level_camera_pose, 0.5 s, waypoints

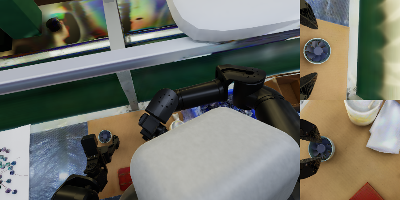R -2 805 105, -4 100 2, -57 0 -82, 32. L -225 802 82, -16 76 63, 97 0 25, 92. Camera 843, 0 95 32, 100 0 0
R500701276496600502443500418032 L444700271484576563597500525092

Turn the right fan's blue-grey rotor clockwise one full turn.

R500703277496600502443500418032
